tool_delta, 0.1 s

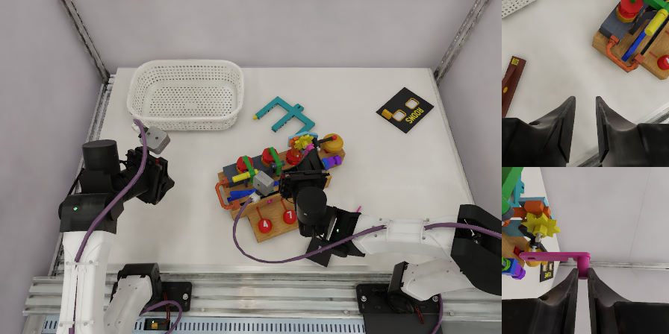R 134 735 460, -12 9 99, 6 -99 9, 12. L -195 724 392, 46 58 68, 85 -5 -53, 23. Camera 958, -1 86 50, 100 1 0

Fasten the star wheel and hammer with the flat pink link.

R488494507489499494488 L500500500500500500501
